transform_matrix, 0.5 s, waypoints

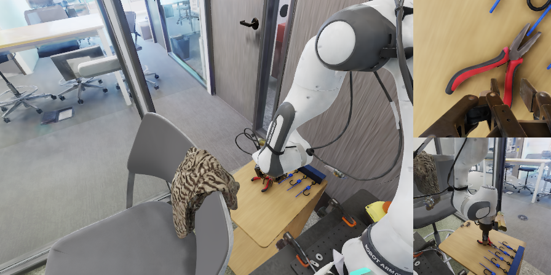R 410 -36 49, 1 5 -100, -85 -53 -3, 32. Camera 70 435 840, 65 -35 -67, -54 -83 -9
matrix: 0.532 -0.847 0.010 0.410 -0.846 -0.531 0.046 -0.036 -0.034 -0.033 -0.999 0.049; gripper: 0.032

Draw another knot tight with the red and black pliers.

matrix: -0.026 -1.000 0.004 0.429 -0.999 0.026 0.048 -0.035 -0.048 -0.003 -0.999 0.066; gripper: 0.085
